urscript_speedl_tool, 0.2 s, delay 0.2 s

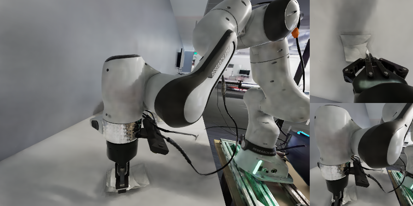R -65 334 264, 0 100 0, 23 0 -97, 8. Camera 375, 2 29 96, 100 -8 0

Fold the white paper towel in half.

speedl(in_tool([0.002, 0.016, -0.006, -0.02, 0.01, 0.00]), a=5)
rq_move(121)
